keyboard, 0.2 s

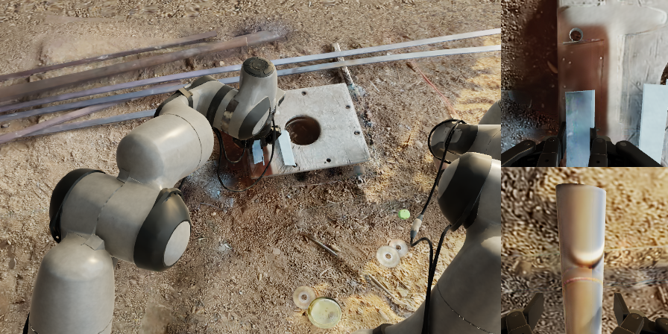R 594 1092 538, 2 100 -9, 99 -1 15, 80. L 16 1025 637, 0 100 3, 99 0 16, 28. Camera 1128, 0 87 49, 100 0 0

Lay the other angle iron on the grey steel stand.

L> d1 w1 x28
